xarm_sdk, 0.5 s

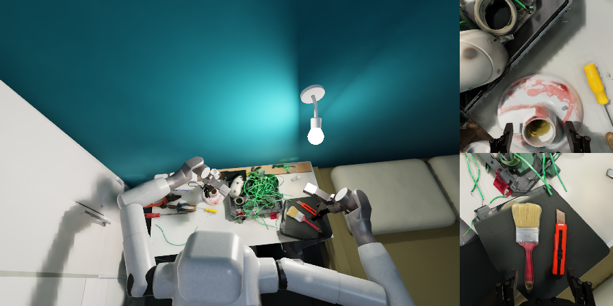R 257 -469 161, 6 18 -98, 77 -64 -7, 69. L 423 34 45, -13 -16 -98, -77 64 0, 70. Camera 8 -46 1265, 47 -2 -88, -4 -100 0
right.set_servo_cartesian([256.6, -469.0, 161.3, -176.1, -10.2, 49.4])
right.set_gripper_position(832)
left.set_servo_cartesian([423.2, 34.0, 44.5, 180.0, -11.8, -129.8])
left.set_gripper_position(850)

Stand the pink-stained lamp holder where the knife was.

right.set_gripper_position(850)
left.set_servo_cartesian([421.7, 34.2, 36.7, 179.8, -11.9, -129.9])
left.set_gripper_position(191)
